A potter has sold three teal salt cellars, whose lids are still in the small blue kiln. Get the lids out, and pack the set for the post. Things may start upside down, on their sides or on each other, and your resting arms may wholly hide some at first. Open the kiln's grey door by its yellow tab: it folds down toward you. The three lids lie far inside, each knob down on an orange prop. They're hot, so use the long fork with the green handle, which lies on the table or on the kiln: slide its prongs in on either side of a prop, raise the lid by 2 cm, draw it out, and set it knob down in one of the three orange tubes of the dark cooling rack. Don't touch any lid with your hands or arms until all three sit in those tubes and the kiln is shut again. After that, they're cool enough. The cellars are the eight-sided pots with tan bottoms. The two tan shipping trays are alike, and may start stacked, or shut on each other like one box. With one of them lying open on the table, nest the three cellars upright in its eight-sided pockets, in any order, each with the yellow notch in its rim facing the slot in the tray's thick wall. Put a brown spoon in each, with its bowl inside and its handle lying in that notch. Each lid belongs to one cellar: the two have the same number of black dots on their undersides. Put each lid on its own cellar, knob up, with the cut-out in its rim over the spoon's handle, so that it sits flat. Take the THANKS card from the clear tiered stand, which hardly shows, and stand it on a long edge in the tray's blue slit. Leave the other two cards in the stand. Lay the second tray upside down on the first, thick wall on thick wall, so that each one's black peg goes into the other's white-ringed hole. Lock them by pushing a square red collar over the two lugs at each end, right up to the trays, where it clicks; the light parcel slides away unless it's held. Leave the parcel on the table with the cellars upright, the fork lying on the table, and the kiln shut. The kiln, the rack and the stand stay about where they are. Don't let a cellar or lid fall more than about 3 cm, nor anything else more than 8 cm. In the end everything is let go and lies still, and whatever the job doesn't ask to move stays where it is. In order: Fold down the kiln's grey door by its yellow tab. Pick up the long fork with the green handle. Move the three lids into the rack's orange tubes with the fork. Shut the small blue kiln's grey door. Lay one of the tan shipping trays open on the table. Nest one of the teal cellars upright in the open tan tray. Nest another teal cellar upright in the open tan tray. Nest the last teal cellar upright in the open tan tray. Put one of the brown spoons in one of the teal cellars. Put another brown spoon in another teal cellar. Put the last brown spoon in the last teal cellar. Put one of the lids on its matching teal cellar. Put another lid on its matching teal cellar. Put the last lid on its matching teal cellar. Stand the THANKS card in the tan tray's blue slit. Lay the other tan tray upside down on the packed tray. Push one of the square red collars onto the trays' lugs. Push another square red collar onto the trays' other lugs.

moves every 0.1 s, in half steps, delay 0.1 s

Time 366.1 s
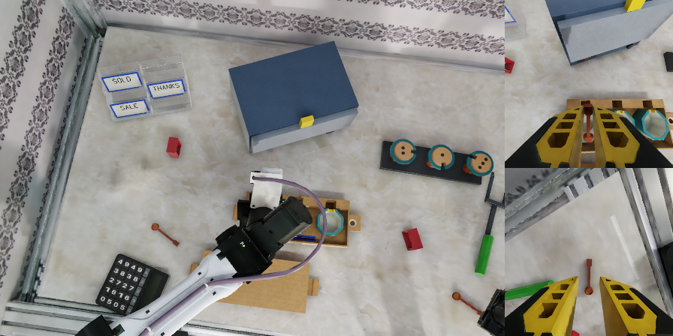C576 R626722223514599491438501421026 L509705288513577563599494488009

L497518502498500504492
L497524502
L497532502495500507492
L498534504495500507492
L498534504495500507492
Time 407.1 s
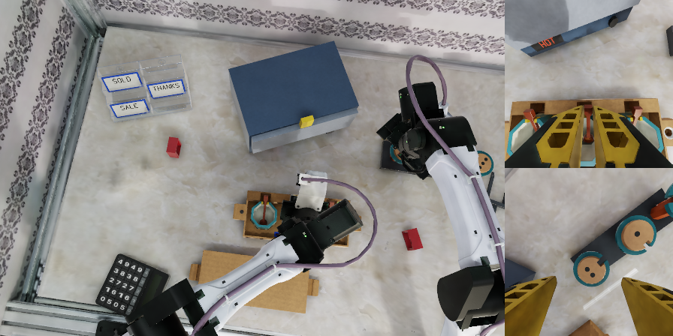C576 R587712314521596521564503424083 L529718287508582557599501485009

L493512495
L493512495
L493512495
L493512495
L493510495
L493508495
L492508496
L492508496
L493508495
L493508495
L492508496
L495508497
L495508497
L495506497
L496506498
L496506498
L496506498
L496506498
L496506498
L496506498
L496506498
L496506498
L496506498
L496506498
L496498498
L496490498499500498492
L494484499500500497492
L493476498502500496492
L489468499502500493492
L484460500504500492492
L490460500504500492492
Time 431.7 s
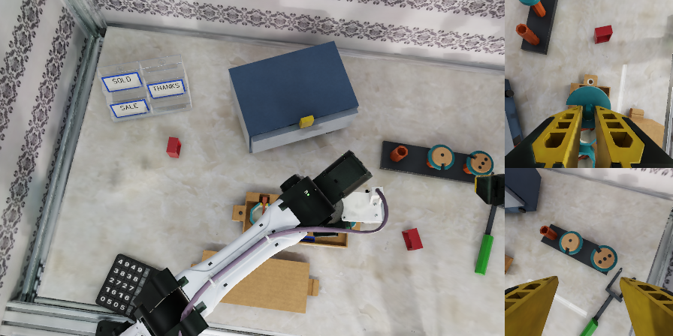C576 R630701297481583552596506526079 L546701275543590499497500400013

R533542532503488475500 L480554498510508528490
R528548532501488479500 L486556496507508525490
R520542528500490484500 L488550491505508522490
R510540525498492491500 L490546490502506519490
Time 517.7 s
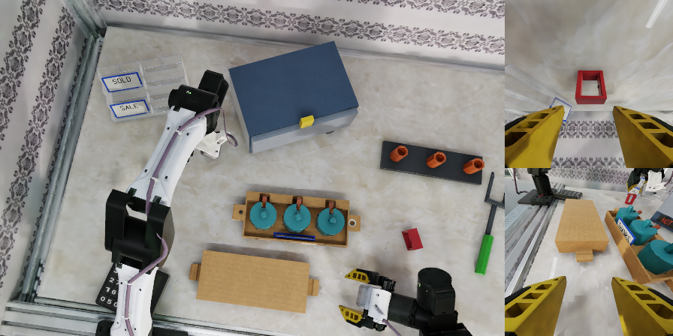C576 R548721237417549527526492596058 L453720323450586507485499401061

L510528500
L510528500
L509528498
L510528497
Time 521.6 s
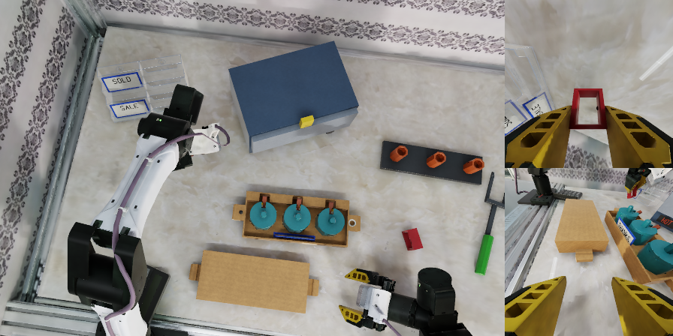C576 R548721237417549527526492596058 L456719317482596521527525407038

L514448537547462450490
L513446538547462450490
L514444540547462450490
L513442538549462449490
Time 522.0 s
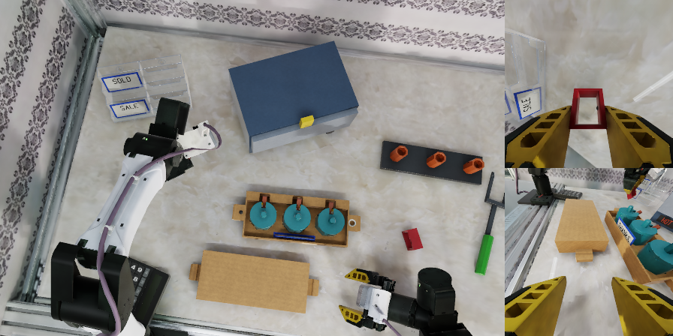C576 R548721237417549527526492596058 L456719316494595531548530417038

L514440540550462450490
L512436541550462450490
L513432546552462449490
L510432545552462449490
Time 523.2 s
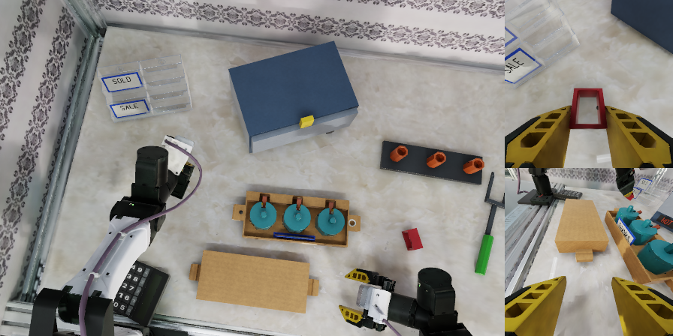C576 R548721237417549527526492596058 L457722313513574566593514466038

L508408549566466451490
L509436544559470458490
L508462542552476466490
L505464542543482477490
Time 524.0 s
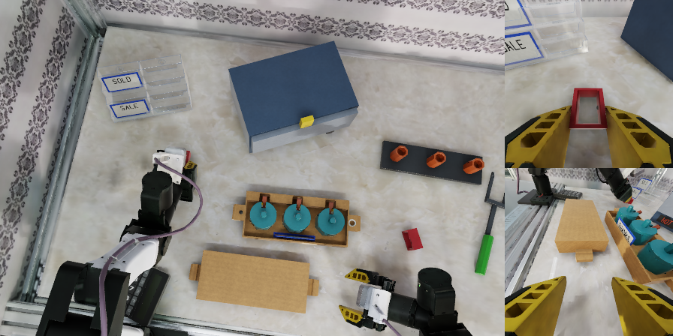C576 R548721237417549527526492596058 L459728313514558580599500483038

L500482526519494495490
L500472526520496497490
L499478524518496496490
L498484520516496498490
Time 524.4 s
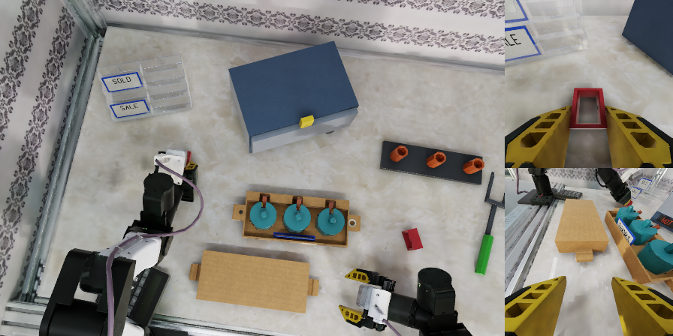C576 R548721237417549527526492596058 L459730314514557581599499483038

L498486520515496496490
L497490515512496499490
L496496511509496498490
L495502507507496499490
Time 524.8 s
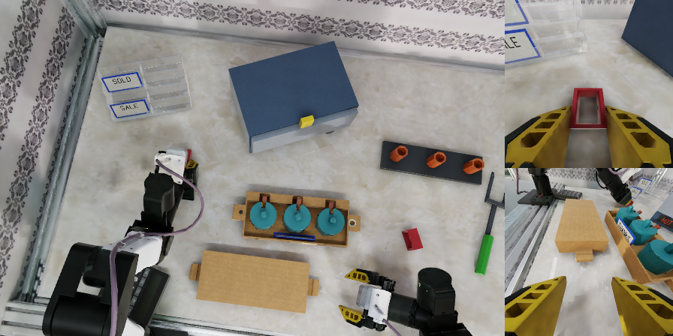C576 R548721237417549527526492596058 L459730315515554583599499483038

L495504507504496499490
L494502505504496499490
L494502502
L494502502
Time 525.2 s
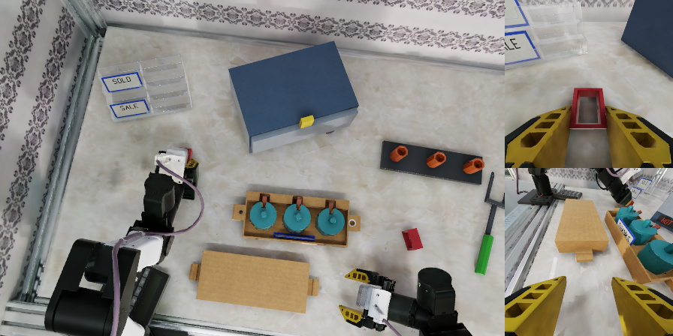C576 R548721237417549527526492596058 L459730316515553584599499483038

L494502502
L494502502
L494502502
L493502501
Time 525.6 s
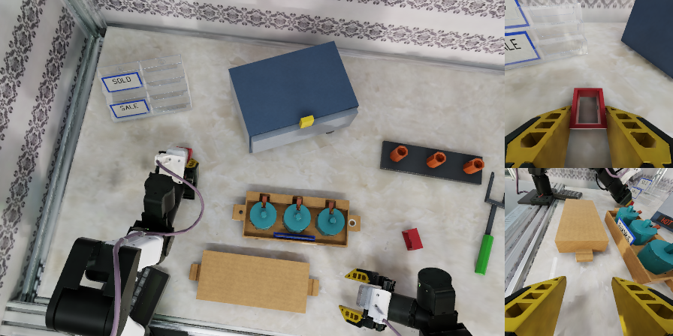C576 R548721237417549527526492596058 L459730316515552584599499483038

L493502501
L493502501
L494502499
L494502499
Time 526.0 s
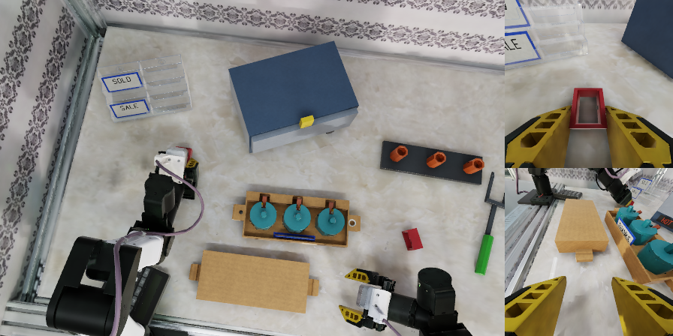C576 R548721237417549527526492596058 L459730316515551584599499484038

L494502499
hold
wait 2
L499502498498498501521
L500502500498498501521
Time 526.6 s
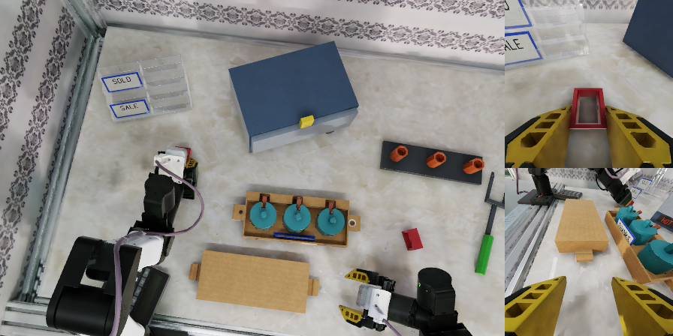C576 R548721237417549527526492596058 L459730316514551585599499485038

L500500500498500501518
L505492503
L505492503
L505492503
L504482505504502499500
L502470503508502497500
L503458498507504499500
L504446492506508501500
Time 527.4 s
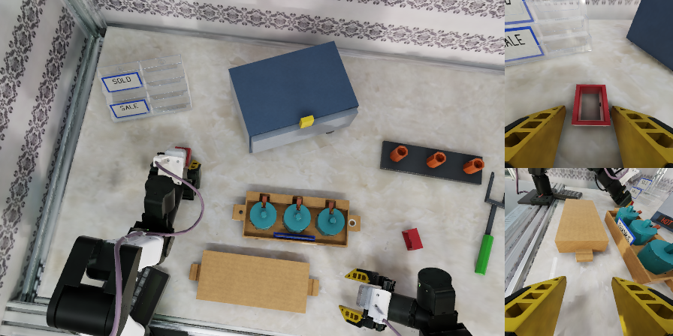C576 R548721237417549527526492596058 L458731315512554584599500486057

L507424489500520510512
L511404494498532520512
L515412503495540527507
L518428514494546531500
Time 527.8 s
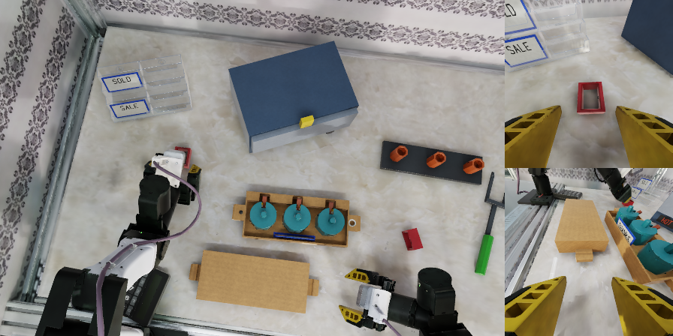C576 R548721237417549527526492596058 L457722312514558580597507478069

L520454509489548531500
L517468502486548534500
L517462502488548533500
L518454506489550531500
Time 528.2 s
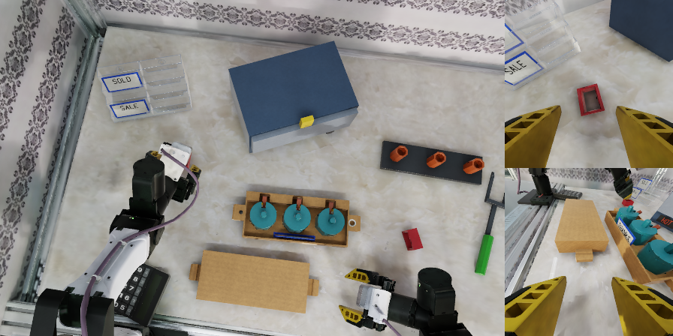C576 R548721237417549527526492596058 L458722312517571568589519459069

L519450508491550530500
L521452507491550530500
L518462504489548531500
L514470502485548532500
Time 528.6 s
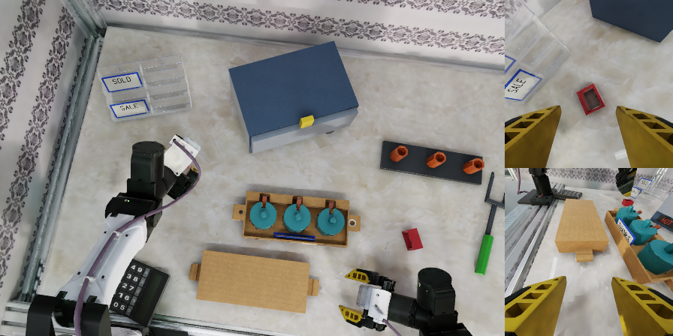C576 R548721237417549527526492596058 L458717313517579559575529440069

L511478501482548532500
L512482499480546533500
L512482499480546533500
L512482499482546535500
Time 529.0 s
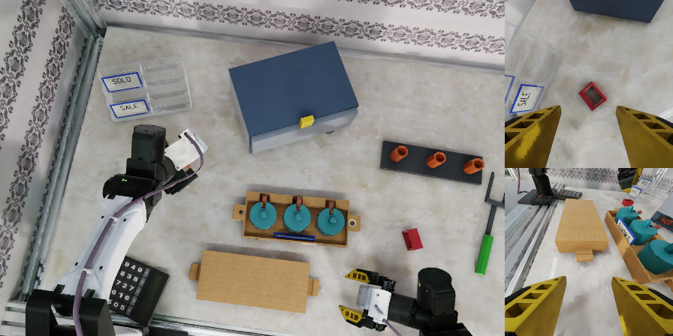C576 R548721237417549527526492596058 L459715314514588546557531424069

L512482499481546538500
L510482497481546538500
L508482497480544539500
L505482496479544537500
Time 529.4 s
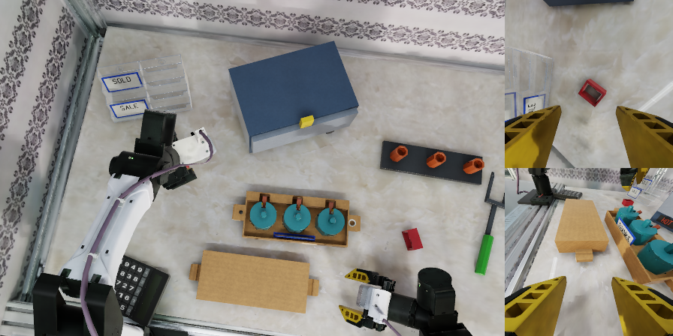C576 R548721237417549527526492596058 L460713314506594534535530411069

L503484498479544537500
L502484496477544539500
L502484496479544537500
L503482498480544539500
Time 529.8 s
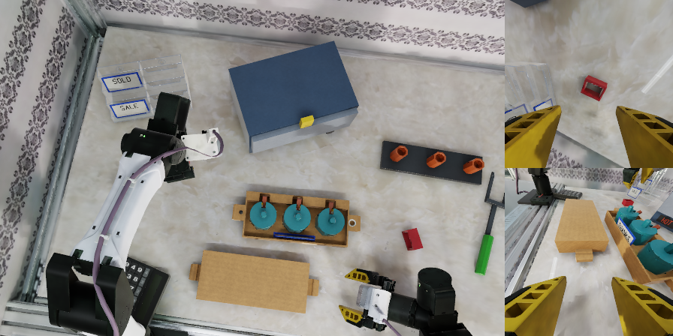C576 R548721237417549527526492596058 L461712316495597524513525404069

L506488501481542538500
L508492504483542536500
L507512505484534528500
L502526503486524521500
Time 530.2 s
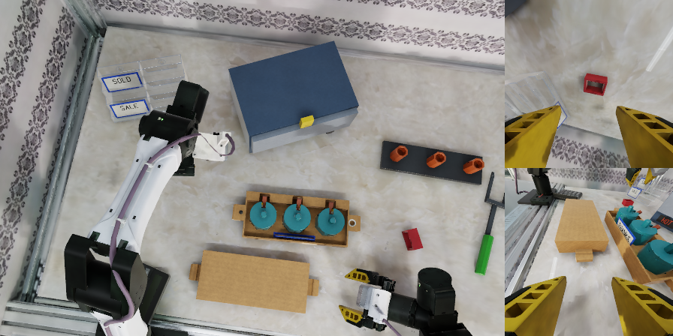C576 R548721237417549527526492596057 L462712317483597518491517402069

L500530503488518514500
L502526503491514512500
L507514505496512508500
L508510507497508505500
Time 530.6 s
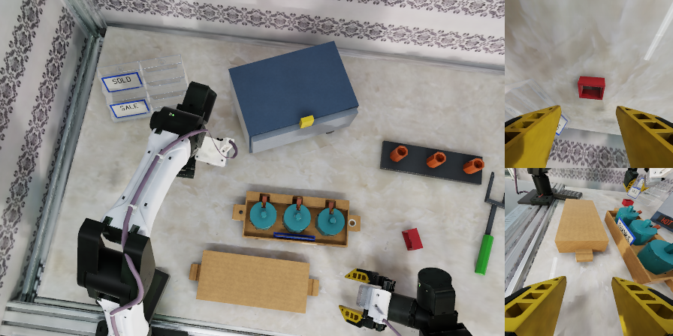C576 R548721237417549527526492596057 L461718316478597513486510402069

L505508506497506502500
L503512508497504502500
L501510507496504501500
L499510508
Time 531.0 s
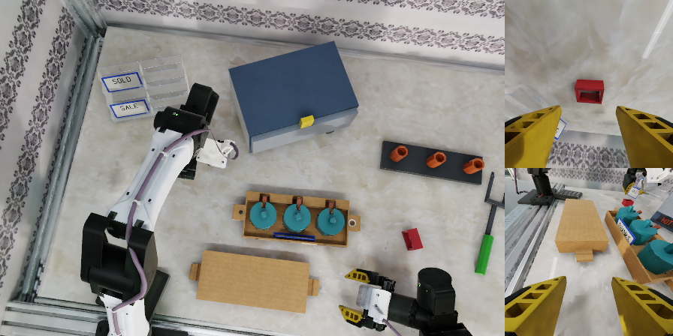C576 R548721237417549527526492596057 L461721316477597511485508401069

L499506508
L500500510
L503498510
L503498510
L502498509
L502498509
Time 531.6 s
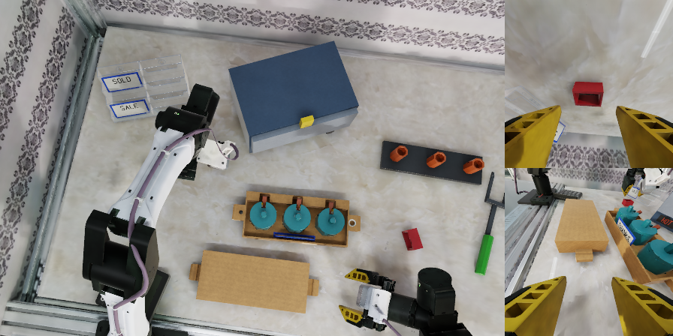C576 R548721237417549527526492596057 L461722316476597510485507401069

L503498510
L505496509
L502496506
hold
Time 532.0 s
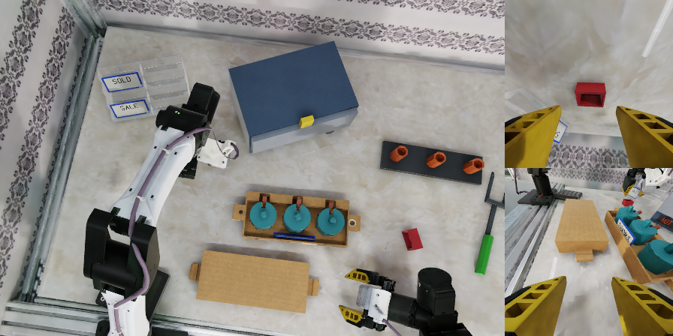C576 R548721237417549527526492596057 L461722317477597511483507402069

hold
hold
R486498514504504502500 L496510501496496501500
R471498528508508501500 L491522502494494502500
R459510525506506501500 L486536498490494503500
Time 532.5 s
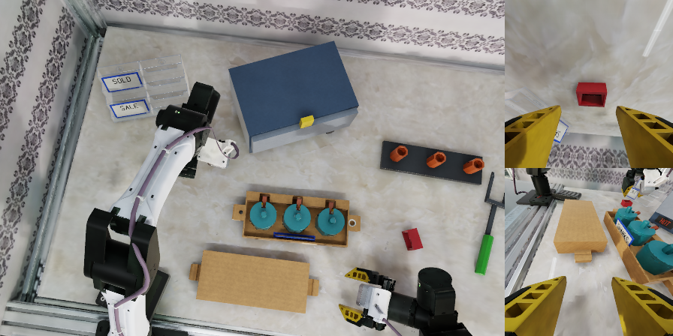C576 R546721238417548528527491596057 L462722318477597511483507402069

R454520516500502500500 L481544492487492503500
R459522512494500499500 L482536494490494503500
R465520510494496499500 L488526494491494502500
R470514511496496498500 L492516496494496502500
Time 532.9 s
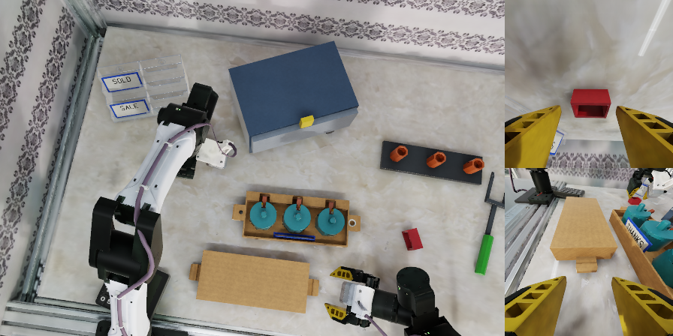C576 R540726237417550522523496597057 L459728317475597505485501401069

R471508515499494498500 L495512497496496501500
R472500520500494500500 L493512495496496501500
R474500518500494500500 L492512493496496501500
R477502516500496500500 L492512493496496501500
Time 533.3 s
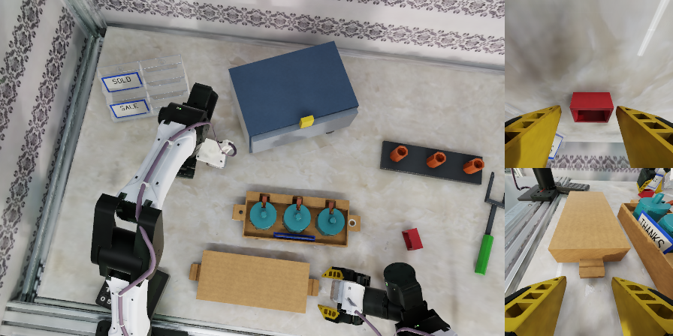C576 R536729238416552517519499598057 L459730318475597504485500401069

R477502513500494500500 L493510495496496501500
R477502513500494500500 L495508494
R477500513 L495508494
R482500509 L495504494
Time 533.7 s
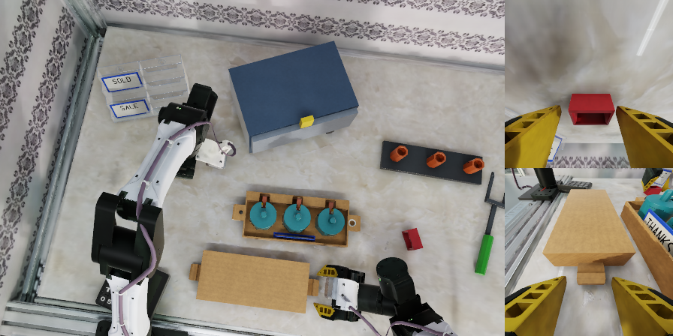C576 R534730238416553513516501599057 L459730318474597504485500401069

R488498507 L496504495
R490496510 L496504495
R490496510 L498504494
R490496510 L498502494
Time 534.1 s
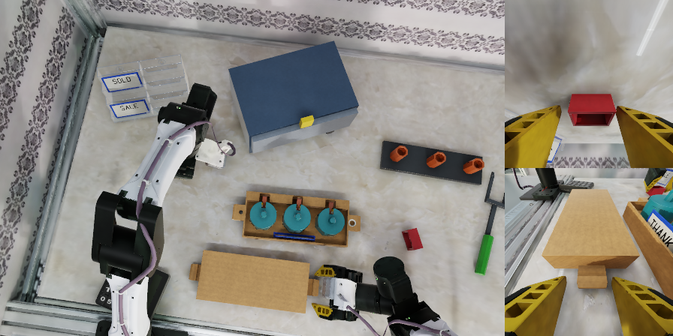C576 R534730238416553513516501599057 L458731318474597503486499401069

R490496510 L498500494
R493496511 L498500494
R496498508 L499500496
R498500504 L499500496
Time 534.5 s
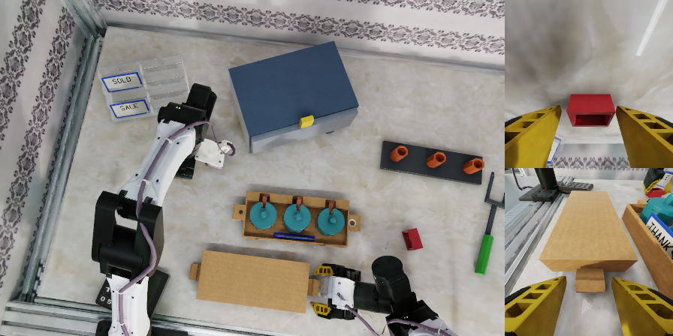C576 R533729239416552513516500599057 L458731317474597503486499401069

hold
hold
hold
hold
